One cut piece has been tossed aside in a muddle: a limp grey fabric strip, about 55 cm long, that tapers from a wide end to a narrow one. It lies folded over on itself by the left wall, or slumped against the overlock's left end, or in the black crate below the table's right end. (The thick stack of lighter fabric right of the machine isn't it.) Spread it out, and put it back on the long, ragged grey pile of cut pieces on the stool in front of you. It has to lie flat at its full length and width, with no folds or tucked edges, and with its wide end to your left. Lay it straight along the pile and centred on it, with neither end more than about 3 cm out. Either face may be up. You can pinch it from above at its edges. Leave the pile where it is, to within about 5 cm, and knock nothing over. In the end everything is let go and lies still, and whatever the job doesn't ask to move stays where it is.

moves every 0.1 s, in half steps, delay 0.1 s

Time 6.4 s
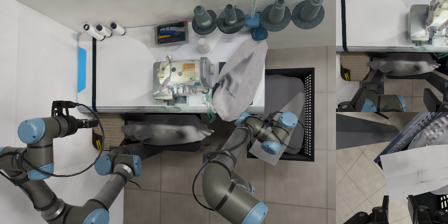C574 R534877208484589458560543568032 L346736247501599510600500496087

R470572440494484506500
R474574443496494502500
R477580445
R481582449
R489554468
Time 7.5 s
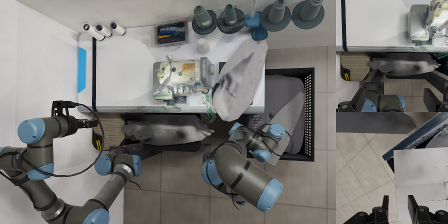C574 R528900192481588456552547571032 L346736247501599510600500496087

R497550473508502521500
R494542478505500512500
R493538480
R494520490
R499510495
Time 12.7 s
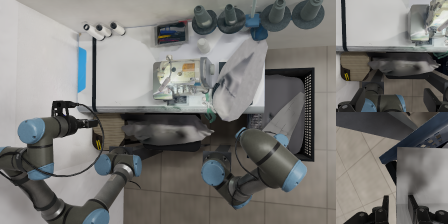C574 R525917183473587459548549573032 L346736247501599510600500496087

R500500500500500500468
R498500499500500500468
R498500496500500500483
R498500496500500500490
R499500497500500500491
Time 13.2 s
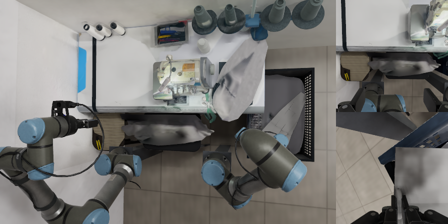C574 R525917184473588460548548573009 L346736247501599510600500496087

R499500497500500500491
hold
hold
hold
hold
R505478508
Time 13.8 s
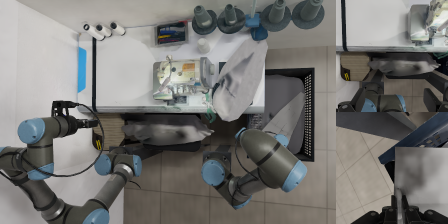C574 R525917184474588460548548573009 L346736247501599510600500496087

R510458518
R521436531501500498491
R524430538505500496491
R531422546509500493491
R533420550510502494491
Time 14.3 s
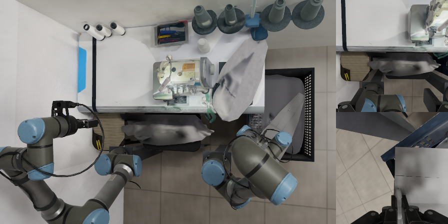C574 R530903191475589462549545575009 L346736247501599510600500496087

R538412557510502494491
R541406561511500493491
R543402565512500491491
R544402568512500491491
R544402568511500493491
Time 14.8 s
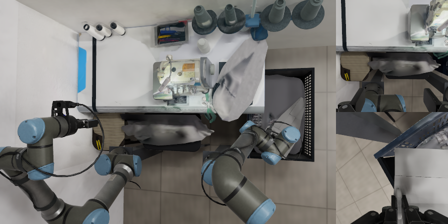C574 R538883203480593470552536578009 L346736247501599510600500496087

R545400569512500491491
R544400568512500491491
R545400569512500491491
R527438544508500495491
R512472519
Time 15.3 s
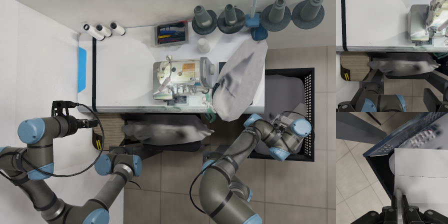C574 R548862218486597478553526581009 L346736247501599510600500496087

hold
hold
hold
hold
R512456523502508501491 L512470507514500496500
R524412549501514503491 L526438515525500494500
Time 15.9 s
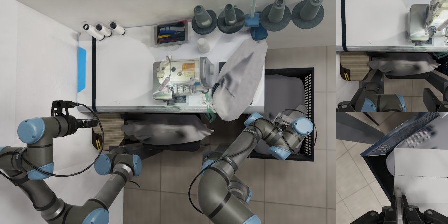C574 R549858220485597479555526579009 L347733248501599514600499496087

R535374570503520502491 L535414519535500493500
R531372569501520503491 L535414519535500493500
R524372565502530504491 L535416519535500493500
R521374563501540503491 L535414519533502492500
R511384553501554503491 L535414519533502492500
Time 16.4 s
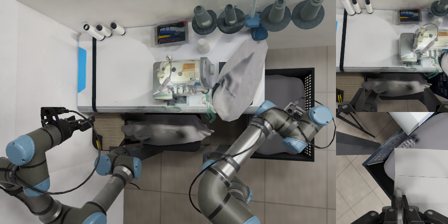C574 R555829235478596484572526564009 L355714253508591540600494495087

R506388545501560503491 L533414519533500492500
R497378536501558503491 L534414518535500493500
R497364533501554503491 L534414518533500492500
R491350527501546503491 L534414520533500492500
R488346521501544503491 L534414520533500492500
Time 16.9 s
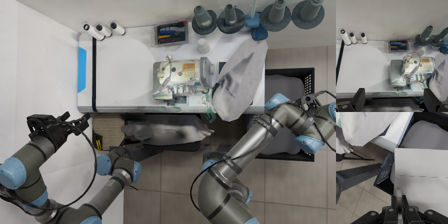C574 R554799243472596495591528529009 L363694257513577562599489493087

R485346514499540502491 L534414520535500493500
R485350510499540502491 L534414518535500493500
R484352507500540500491 L534414518533500492500
R485354505502540501491 L534414518533502492500
R491408504500526500491 L521444512522502494500
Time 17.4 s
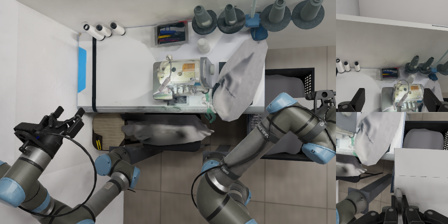C574 R551768245471596504596529502009 L370677261517559579598486489087

R496460502500510500491 L509476505510500499500
hold
hold
hold
hold
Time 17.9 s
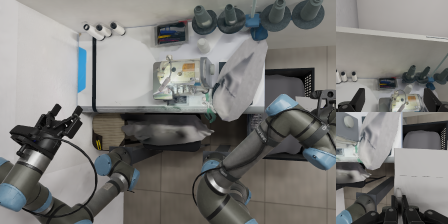C574 R550763245471596505596529497009 L371674262518556581598486489087

hold
hold
hold
hold
hold
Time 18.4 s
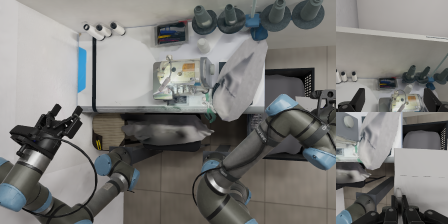C574 R550763245471596505596529497009 L371674262518556581598486489087

hold
hold
hold
hold
hold
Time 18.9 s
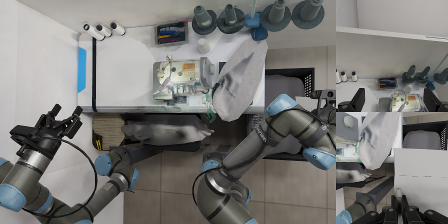C574 R550763245471596505596529497009 L371674262518556581598486489087

hold
hold
hold
hold
hold
